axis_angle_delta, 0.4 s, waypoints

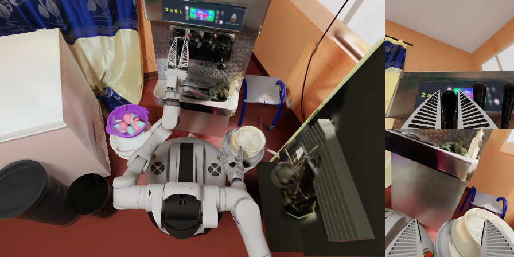R 355 -261 -86, 91 0 -41, 13 -95 29, 119. L 579 25 479, 78 -12 62, -15 -99 0, 29. Camera -183 -23 1053, 51 -1 -86, 1 -100 2

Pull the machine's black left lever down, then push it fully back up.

right gripper: 11.9
left position: 2.3 -0.5 3.1; rotation: 0.52 0.69 -0.51 0.3; gripper: 2.1
